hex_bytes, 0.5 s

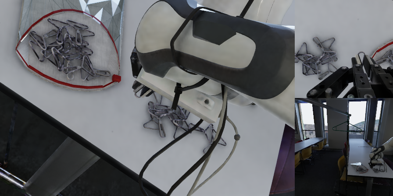R 320 616 417, -1 100 5, -96 -2 29, 12. Camera 696, 41 76 50, 88 -47 0

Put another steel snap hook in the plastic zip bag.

758A7E85E7EE7CB678FFF
